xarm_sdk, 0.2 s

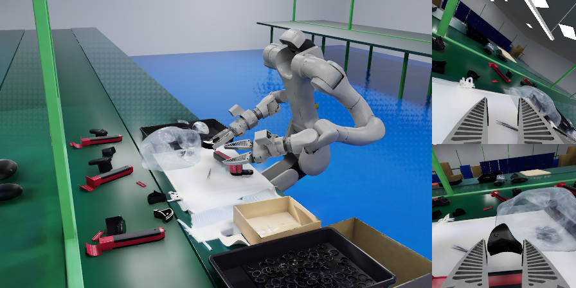R 315 -144 93, 87 -1 -49, -7 -99 -11, 75. L 368 163 161, 75 -60 -28, -36 -72 59, 61. Camera 982 1678 803, -33 -88 -34, -94 35 0
right.set_servo_cartesian([315.4, -143.7, 93.0, -166.9, -59.7, -15.6])
right.set_gripper_position(529)
left.set_servo_cartesian([367.9, 162.7, 160.9, 115.3, -49.6, 31.5])
left.set_gripper_position(431)

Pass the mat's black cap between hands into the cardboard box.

right.set_servo_cartesian([328.2, -116.6, 100.8, -163.1, -65.0, -10.9])
right.set_gripper_position(336)
left.set_servo_cartesian([369.2, 152.3, 163.5, 113.2, -48.1, 29.6])
left.set_gripper_position(439)
